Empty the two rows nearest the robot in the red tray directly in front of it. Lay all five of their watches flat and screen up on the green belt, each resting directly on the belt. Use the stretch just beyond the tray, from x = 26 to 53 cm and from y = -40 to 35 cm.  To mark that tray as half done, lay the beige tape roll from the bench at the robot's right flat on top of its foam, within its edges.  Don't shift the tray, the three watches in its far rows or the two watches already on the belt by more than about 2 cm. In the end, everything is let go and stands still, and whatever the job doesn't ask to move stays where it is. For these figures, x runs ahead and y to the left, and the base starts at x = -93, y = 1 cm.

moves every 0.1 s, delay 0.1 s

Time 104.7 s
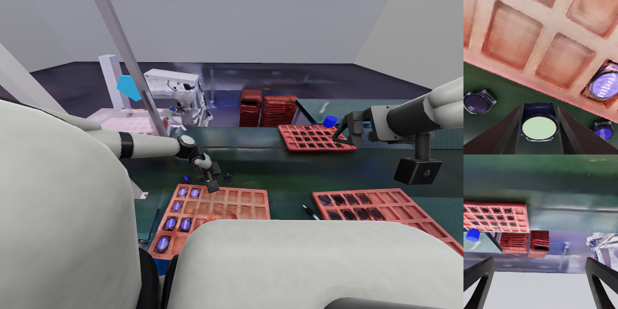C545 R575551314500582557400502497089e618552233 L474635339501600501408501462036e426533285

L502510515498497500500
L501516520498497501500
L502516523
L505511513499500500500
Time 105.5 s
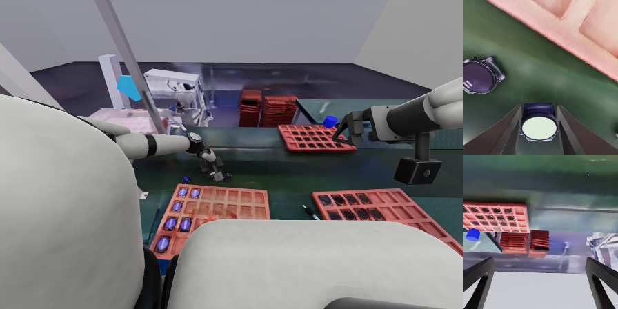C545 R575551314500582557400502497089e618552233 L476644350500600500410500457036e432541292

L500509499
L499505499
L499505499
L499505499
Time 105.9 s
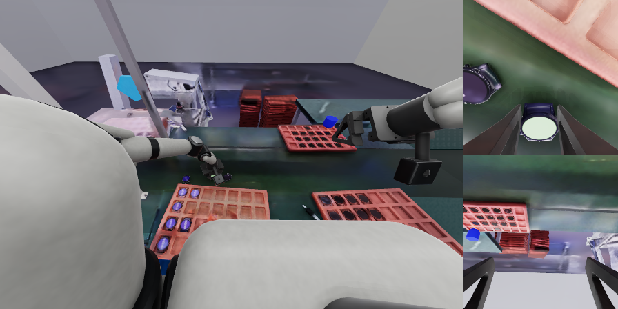C545 R575551314500582557400502497089e618552233 L476647350500600500410500457036e433544293

L499506499
L499506500
L498506500
L498505499
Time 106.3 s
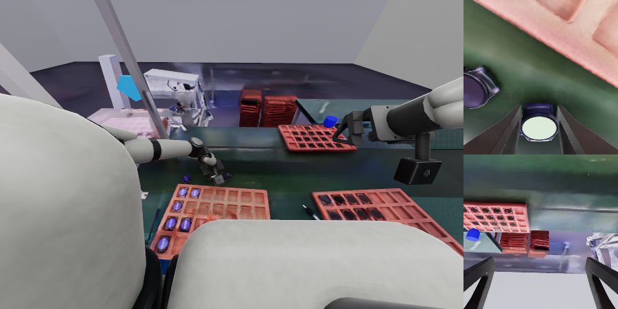C545 R575551314500582557400502497089e618552233 L476649350500600500410500457036e434545293

L499503498
L499501498
hold
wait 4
L499500499500500500515
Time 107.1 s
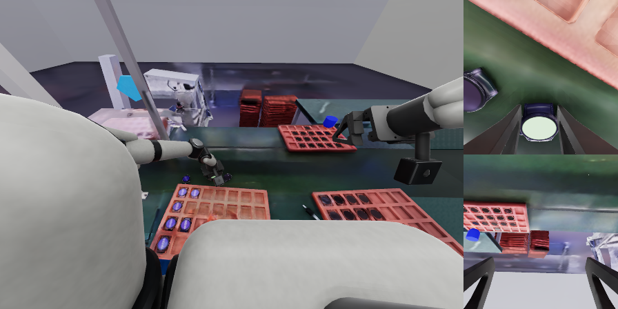C545 R575551314500582557400502497089e618552233 L476650350500600500410500457036e434546293

L499500499500500500515
L500500500500500500510
hold
hold
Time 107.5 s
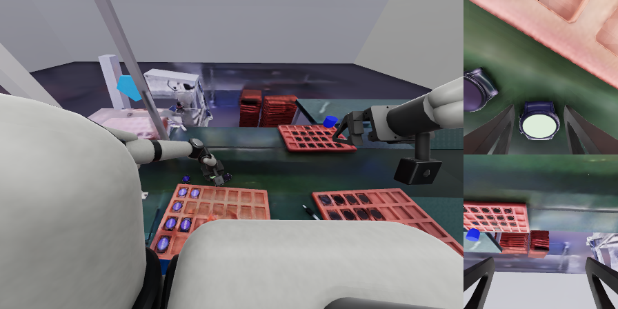C545 R575551314500582557400502497089e618552233 L476650350501600500410501457050e434545293

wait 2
L500493500
L499487500
L498475500
L499464502
L494457491501503501500
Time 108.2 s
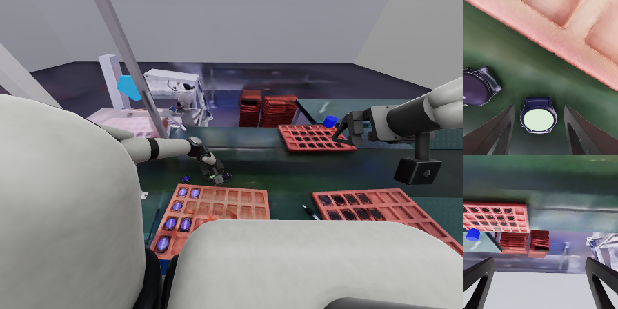C545 R575551314500582557400502497089e618552233 L477643349502600500410501457050e431541291

L488456478500507501500
L483471469500508502495
L481485469501508502495
L484492467500508501492
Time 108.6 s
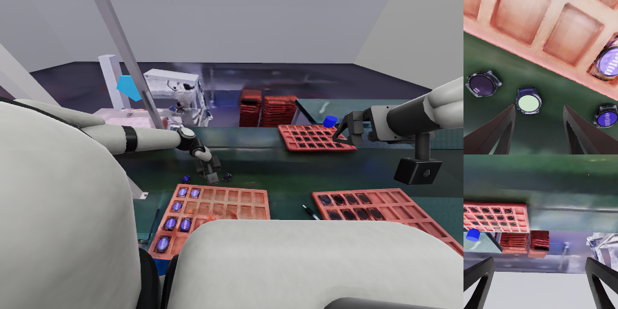C545 R575551314500582557400502497089e618552233 L472632338501600500405501468045e425530284

L490494479500505500492
L491493482501505500492
L490495475501508501494
L488497465500510501500
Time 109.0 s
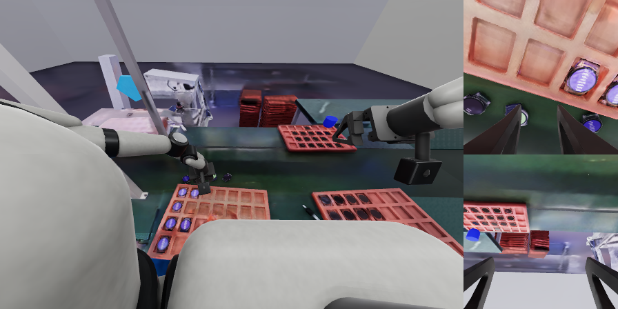C545 R575551314500582557400502497089e618552233 L469632329501600499403500475034e422526279

L490496480501506500500
L490494481501506500500
L489495475501508500500
L488496464500509500500
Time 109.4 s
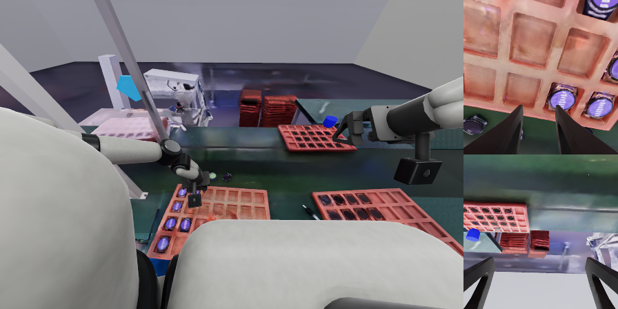C545 R575551314500582557400502497089e618552233 L464632316501600499401501489032e419522272

L490497479500505501500
L492495481501505500500
L491495476502508500500
L488496464500508500500
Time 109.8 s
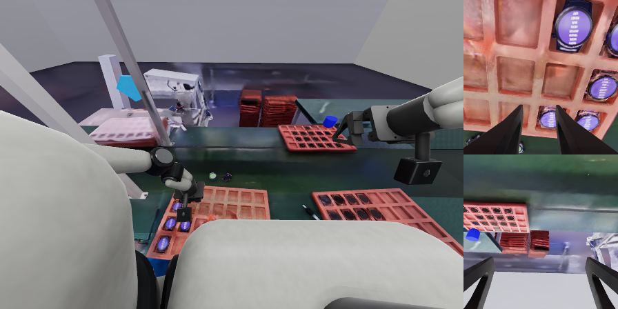C545 R575551314500582557400502497089e618552233 L461632307500600500400500497032e417519266

L491496479500505500500
L492496482501504500500
L491498476501505500500
L488500466500504500500
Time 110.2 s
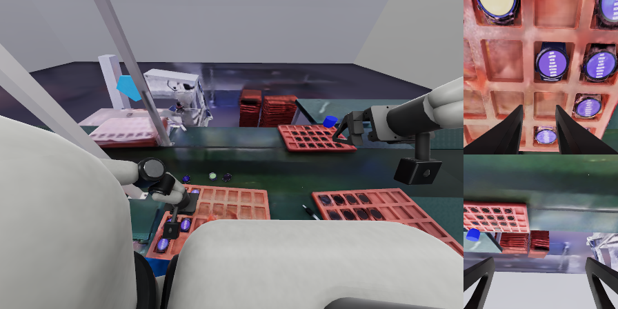C545 R575551314500582557400502497089e618552233 L456632294500600499400500507032e415516257

L491498480
L494502487
L495507489
L496509486
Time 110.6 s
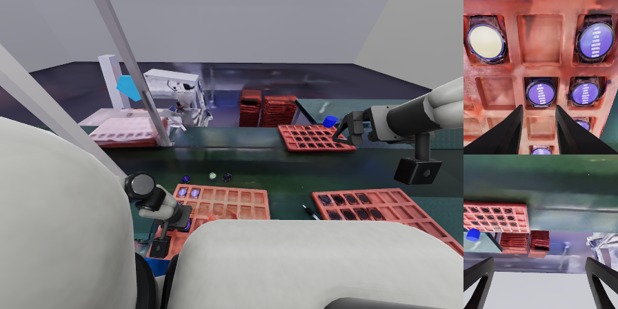C545 R575551314500582557400502497089e618552233 L452634286500600500400500510032e415515252

L499510493
L500510500
L501510502
L501508503
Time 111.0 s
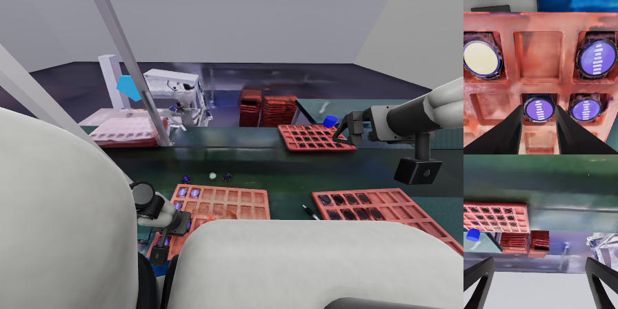C545 R575551314500582557400502497089e618552233 L452638284500600499400500509032e414516253

L501505503
L501503504
L501503505
L501504505
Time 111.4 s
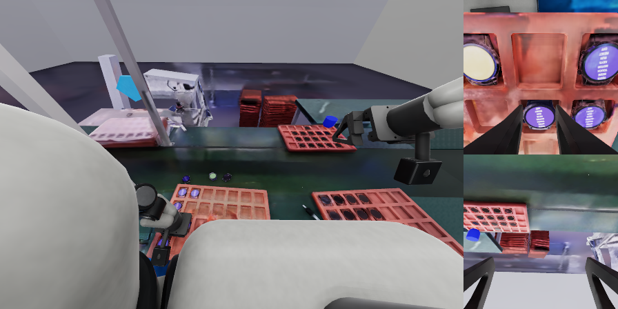C545 R575551314500582557400502497089e618552233 L452640284500600499400500509032e414518255

L501504504
L501504504
L500503505
L500501504
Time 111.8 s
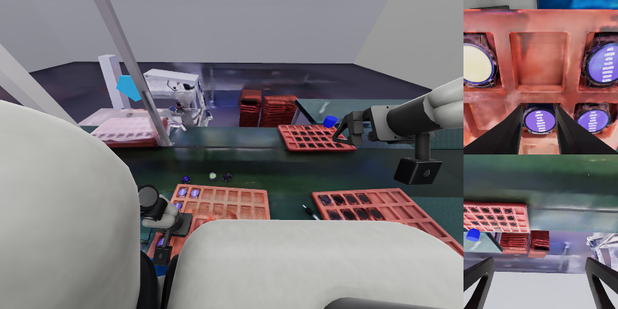C545 R575551314500582557400502497089e618552233 L452642284500600499400500509032e414519256

L501499504
L501499503
L501499503
L501499503
L501499503
hold
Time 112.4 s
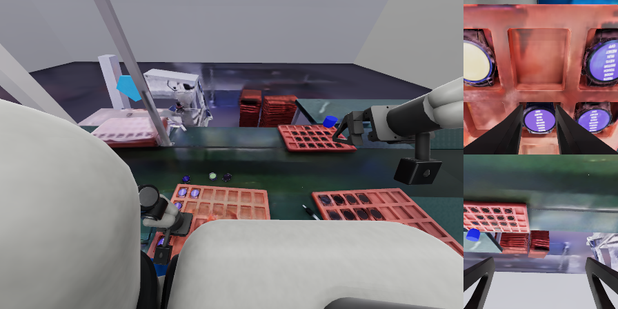C545 R575551314500582557400502497089e618552233 L453642285500600500400500509032e414519257

hold
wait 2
L500501501
L500503501
L500503501
